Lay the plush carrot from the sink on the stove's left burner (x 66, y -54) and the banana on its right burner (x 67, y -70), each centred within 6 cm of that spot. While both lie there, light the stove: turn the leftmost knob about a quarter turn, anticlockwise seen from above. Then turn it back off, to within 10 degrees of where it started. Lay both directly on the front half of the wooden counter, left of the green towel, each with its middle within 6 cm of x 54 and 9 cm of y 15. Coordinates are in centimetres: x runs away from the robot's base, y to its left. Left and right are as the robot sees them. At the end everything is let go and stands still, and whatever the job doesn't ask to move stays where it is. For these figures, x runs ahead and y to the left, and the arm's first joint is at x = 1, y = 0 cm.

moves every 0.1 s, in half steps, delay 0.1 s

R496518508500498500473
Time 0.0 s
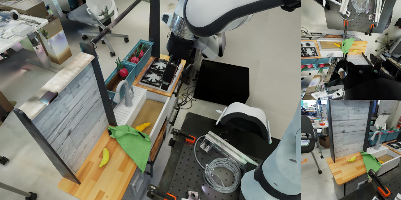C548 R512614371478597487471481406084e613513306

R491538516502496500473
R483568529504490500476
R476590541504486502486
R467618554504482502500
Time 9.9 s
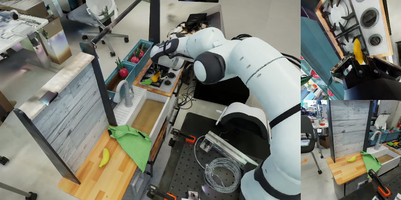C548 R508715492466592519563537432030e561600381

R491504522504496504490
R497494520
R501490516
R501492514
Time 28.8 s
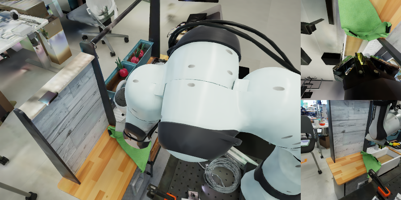C548 R488697408507590543401501515013e521557314

R569486679500476502490
R567490683504474502490
R564494689508474502490
R564498693512476501490
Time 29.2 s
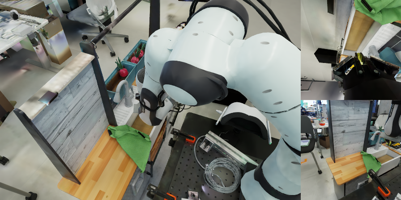C548 R500696431501590544400499503013e528555337

R566502699514476501490
R568508705518476499490
R573516707520478499490
R575522710522478499490
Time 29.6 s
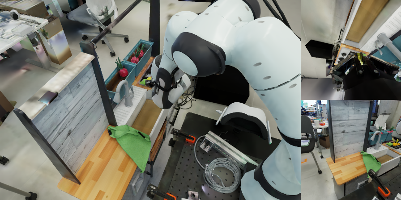C548 R511694456494586550400498492013e538559356

R575528710522478499490
R575532712520478499490
R575540712518480499490
R575548712518480501490
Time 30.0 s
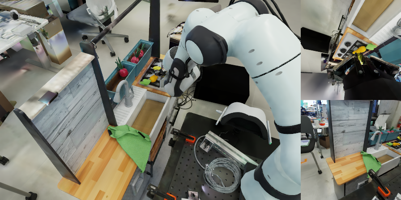C548 R521695481488582556402498481013e552569373

R570564699516484499490
R568580687514486497490e618702566
R552594658512490497490
R537606630510492497490
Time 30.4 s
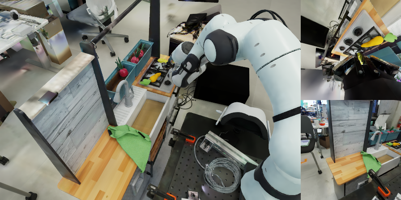C548 R529701504482579559404499472013e568587384

R525604597508496500490
R520598573508498500490
R523578557506502498490
R528564545506504498490
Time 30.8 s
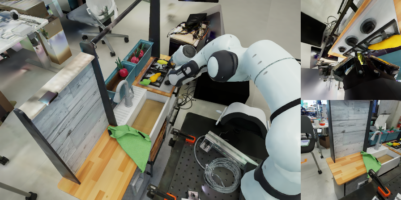C548 R528711512479578559405498469012e574606385

R532546534506504496490
R533532524504504496490
R529524517
R525518511
